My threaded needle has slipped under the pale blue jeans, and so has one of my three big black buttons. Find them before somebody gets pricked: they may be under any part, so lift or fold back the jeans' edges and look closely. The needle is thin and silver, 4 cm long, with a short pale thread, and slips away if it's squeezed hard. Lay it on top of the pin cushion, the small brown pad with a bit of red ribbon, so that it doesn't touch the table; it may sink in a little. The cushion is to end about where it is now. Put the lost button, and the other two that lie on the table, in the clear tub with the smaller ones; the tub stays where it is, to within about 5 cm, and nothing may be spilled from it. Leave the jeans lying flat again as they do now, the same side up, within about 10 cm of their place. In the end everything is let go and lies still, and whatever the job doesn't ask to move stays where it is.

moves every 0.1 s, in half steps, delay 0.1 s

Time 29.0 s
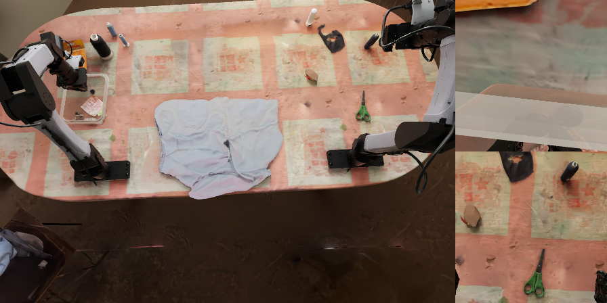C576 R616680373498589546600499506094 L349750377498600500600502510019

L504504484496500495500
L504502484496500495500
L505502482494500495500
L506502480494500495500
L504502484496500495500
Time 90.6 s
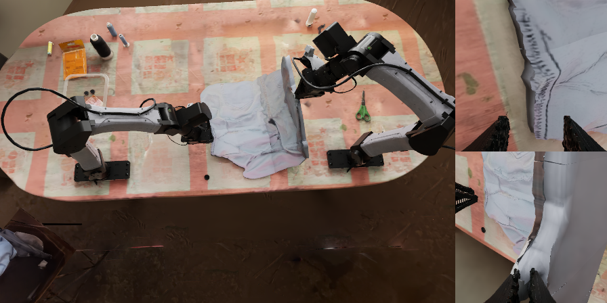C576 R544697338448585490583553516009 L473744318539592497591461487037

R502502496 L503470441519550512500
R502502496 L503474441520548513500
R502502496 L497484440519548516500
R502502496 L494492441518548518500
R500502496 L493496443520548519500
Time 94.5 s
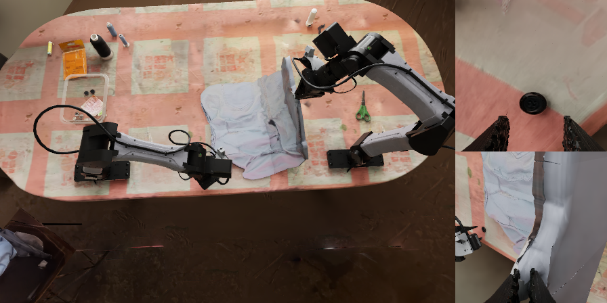C576 R544698338448585490583553515009 L471750286501600500558499419037

L504518506501498503500
L504516506
L506516505499498502500
L506516505
L505516503499500502500
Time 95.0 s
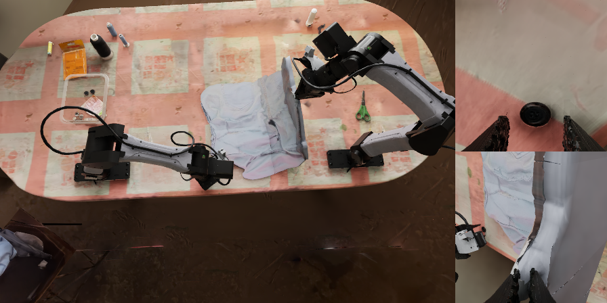C576 R544698338448585490583553515009 L470753286498600500558501419037

L505510503
L505506503
L505504503
L504504502
L503504504
L503504504
L504504502
L503504504
L504504502
L504504502
L504504502
L502502501
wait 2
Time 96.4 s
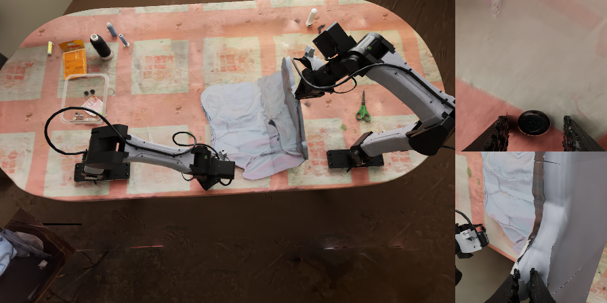C576 R544698338448585490583553515009 L470754286497600500558501418037

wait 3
L499502502500498500495
L499502502500498500495
L497500501502498501490
L496500503502498501490
L497500501502500501490
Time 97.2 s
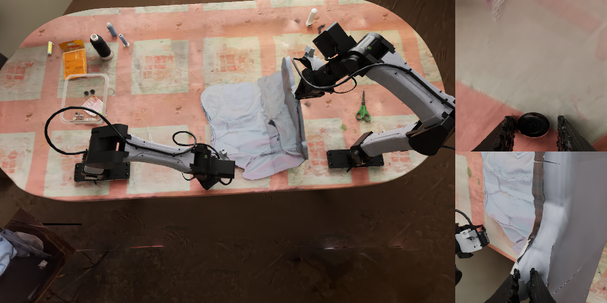C576 R544698338448585490583553515009 L471754287498600499558501419028

L496500500502500501490
L496500498500500500490
L496500498500500500491
L485468508500484496495
L473436518500468491495
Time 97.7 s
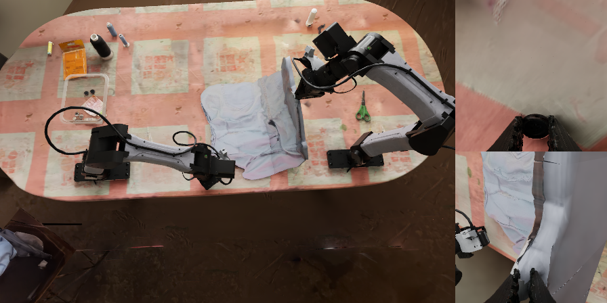C576 R544698338448585490583553515009 L471754287498600500558501419019

L462404526500454487495
L462374530499446479505
L462360530500444478500
L451368531500444482500
L433392540499446488500
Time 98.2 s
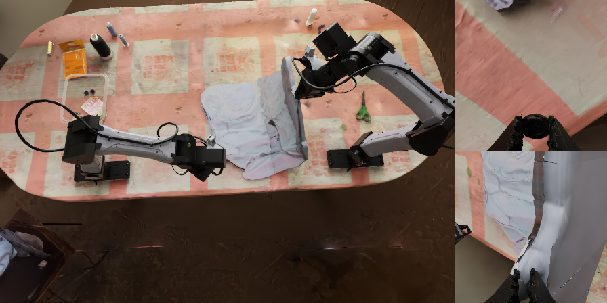C576 R544698338448585490583553515009 L468737292511599500579491440019

L418408546499446493500
L408430552499458497500
L406442553500468500500
L409456550500478504500
L408466549500484504500
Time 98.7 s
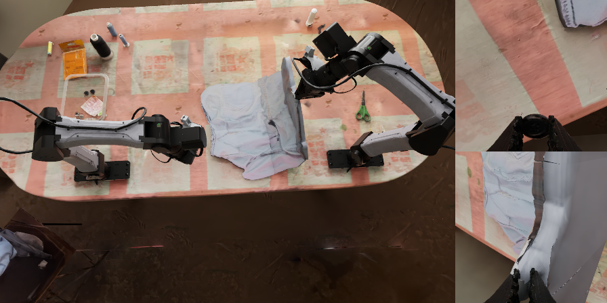C576 R544698338448585490583553515009 L455726303514599502592488463019

L408474548500488504500
L405478546498492504500
L408478545498496504500
L409478541498498504500
L412480536496500503500
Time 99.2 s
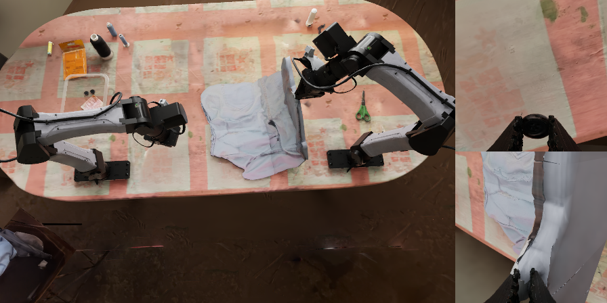C576 R544698338448585490583553515009 L442725315511599504596491474019

L413480534495502502500
L413482534495502502500
L415482531495502502500
L417484527495504502500
L417484527496504500500
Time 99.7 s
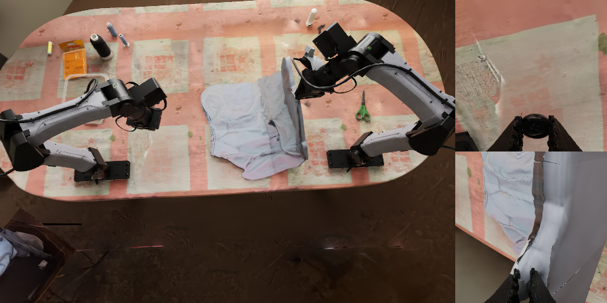C576 R544698338448585489583553515009 L425724329507600504598494484019

L419484526496504500500
L419484526496504500500
L422484525496504500500
L426486523496504500500
L427486524496506500500
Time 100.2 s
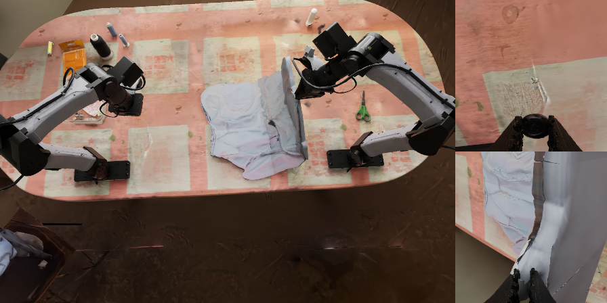C576 R544698338448585489583553515009 L411724340505600504600496491019

L431484525494506499500
L434484529494506499500
L438484534495504497500
L442480538497504496500
L444478539499504497500
